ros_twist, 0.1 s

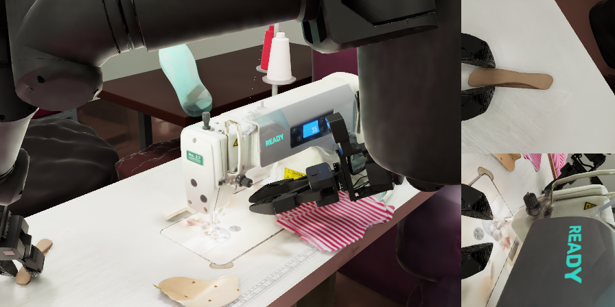R 355 -33 59, 69 65 -30, 67 -74 -5, 33. L 543 363 11, 39 -39 -84, -70 -71 0, 26. Camera -257 693 570, 63 -67 -39, -73 -68 0

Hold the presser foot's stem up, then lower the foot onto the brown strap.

right_twist: {linear: {x: 0.040, y: 0.080, z: -0.041}, angular: {x: -0.08, y: -0.14, z: 0.08}}
right_gripper: {position: 0.032}
left_twist: {linear: {x: 0.000, y: 0.000, z: 0.000}, angular: {x: 0.00, y: 0.00, z: 0.00}}
left_gripper: {position: 0.000}
